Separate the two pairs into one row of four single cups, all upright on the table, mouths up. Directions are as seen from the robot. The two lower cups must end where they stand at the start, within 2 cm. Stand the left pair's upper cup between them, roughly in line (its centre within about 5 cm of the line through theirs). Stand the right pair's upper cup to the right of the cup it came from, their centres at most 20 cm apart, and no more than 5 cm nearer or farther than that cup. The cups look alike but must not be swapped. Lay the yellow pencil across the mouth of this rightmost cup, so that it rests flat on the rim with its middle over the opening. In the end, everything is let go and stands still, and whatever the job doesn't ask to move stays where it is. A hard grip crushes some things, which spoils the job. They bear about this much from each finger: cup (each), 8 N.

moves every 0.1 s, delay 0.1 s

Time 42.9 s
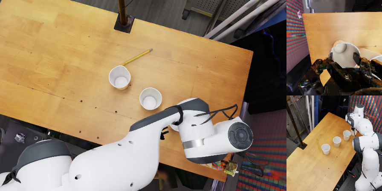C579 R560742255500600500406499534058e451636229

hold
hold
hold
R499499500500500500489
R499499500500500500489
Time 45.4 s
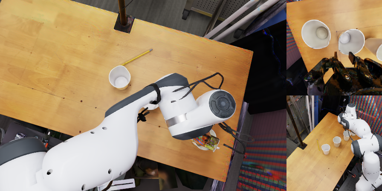C579 R546732278500600504411498546034e441631230

R474497521496509500500
R474497522497510500500
R471497526497510500500
R477497520497508499500
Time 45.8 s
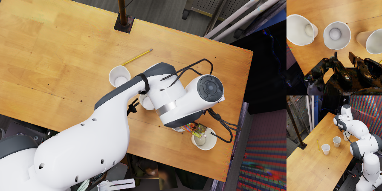C579 R539732288499600503415497552034e439630232

R477497522496508499500
R476497524497509499500
R474498528497511499500
R479498521497509498500
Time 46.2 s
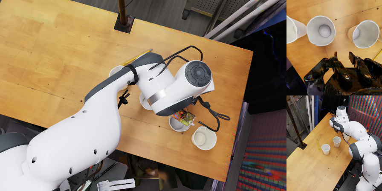C579 R532732298498600503418497557034e437630234

R479498522496509498500
R478498524497509498500
R475497528497510498500
R481497522497508498500
